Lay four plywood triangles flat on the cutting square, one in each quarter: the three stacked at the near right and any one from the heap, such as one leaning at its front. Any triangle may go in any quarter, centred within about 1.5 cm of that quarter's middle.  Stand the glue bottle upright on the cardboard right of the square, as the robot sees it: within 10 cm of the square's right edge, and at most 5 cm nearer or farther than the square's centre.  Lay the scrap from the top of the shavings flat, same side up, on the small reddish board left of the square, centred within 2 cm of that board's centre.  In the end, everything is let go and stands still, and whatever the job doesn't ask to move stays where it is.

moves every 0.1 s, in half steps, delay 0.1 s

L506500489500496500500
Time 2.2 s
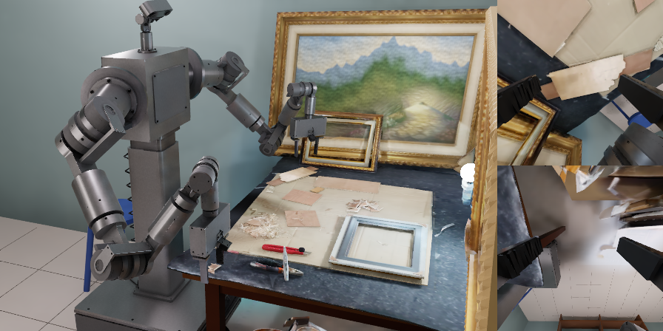C520 R473696561502600500465500406096e423682552 L564698813496600500410496457096e532683847

L510502479499492499500
L522504452499482496491
L533506432499474496491e521484470
L543508411499468496487e527480456
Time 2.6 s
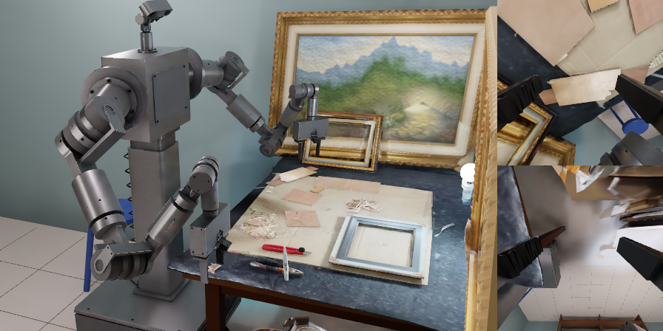C520 R473696561502600500465500406096e423682552 L567698805498600499415497447089e533683842

L550510401500462494489
L551510391499462493486
L551510391497462494489
L550510392497462494487
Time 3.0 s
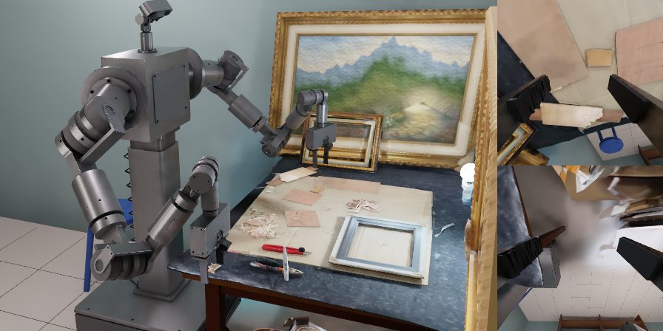C520 R473696561502600500465500406096e423682552 L580701780503600498437500423069e538678826

L550512392499460493490
L550514392499460493487
L549514391497462494489
L550516392499462496489
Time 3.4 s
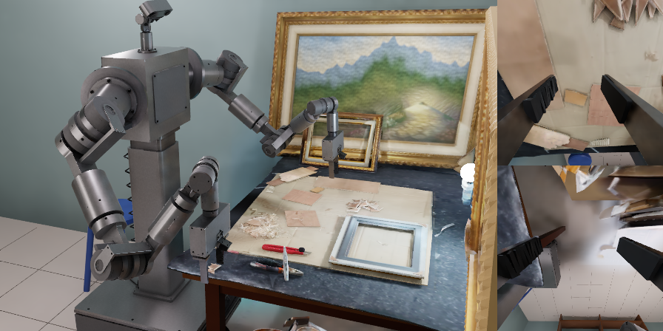C520 R473696561502600500465500406096e423682552 L590704760508600498460501408052e539673810

L550518392499462496492
L547520395499462493500
L547524398499462493500
L538528419499472496500
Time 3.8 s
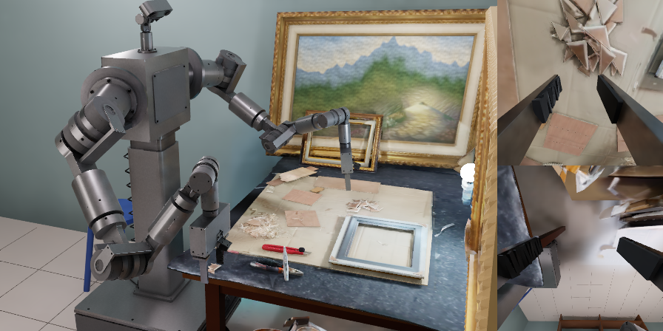C520 R473696561502600500465500406096e423682552 L601709737513599499489501401043e539663792

L529528439500478497500
L515526467500488497500
L504520490
L500514500
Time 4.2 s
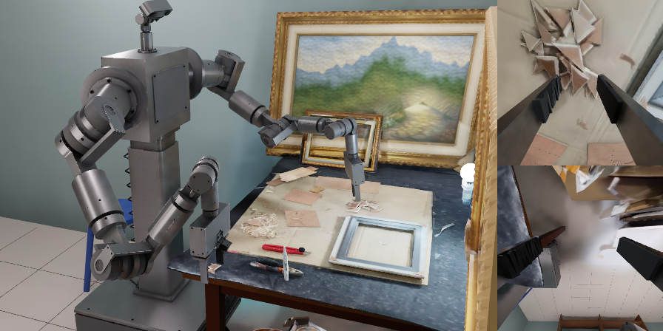C520 R473696561502600500465500406096e423682552 L606715726516599500502500400043e538654781

L499504501
hold
hold
hold
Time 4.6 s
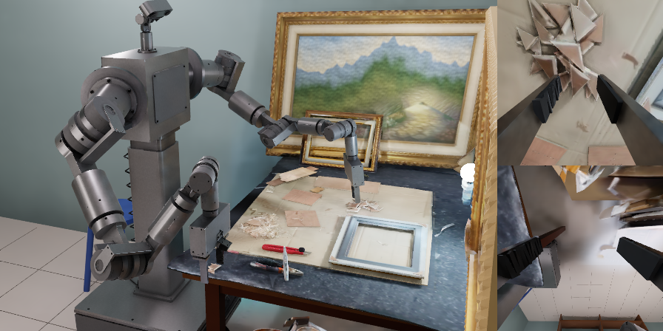C520 R473696561502600500465500406096e423682552 L606716726516599500502500400043e538654781

L499508499500500503500
L496516496
L494524494
L494532497500502503500
L497526500
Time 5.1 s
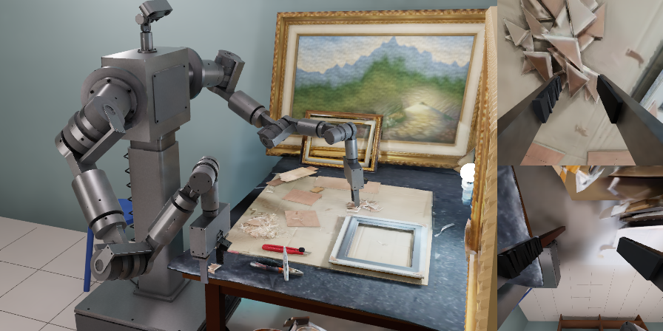C520 R473696561502600500465500406096e423682552 L605720725514599500501500400043e537654781

L500516500
L500508500
hold
hold
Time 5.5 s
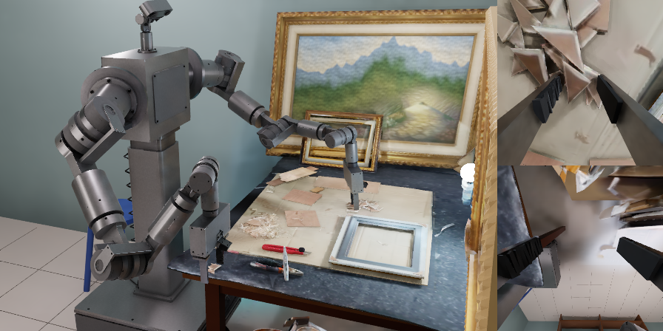C520 R473696561502600500465500406096e423682552 L605723725513599500501500400043e537654780

hold
L500500500500500500495
L500500500500500500495
L500500500500500500491
L500500500500500500491
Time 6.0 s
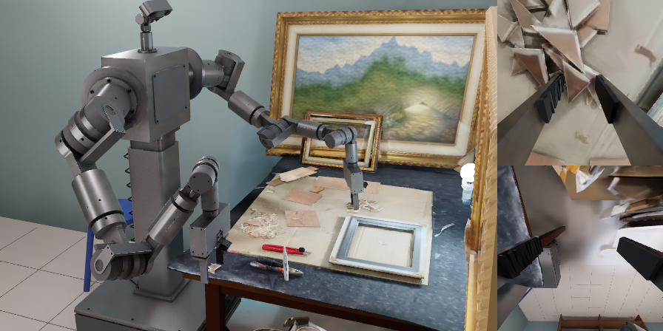C520 R473696561502600500465500406096e423682552 L605723725513599500501500400037e537654780

L500500500500500500491
L500500500500500500491
L500500500500500500491
L500500500500500500495
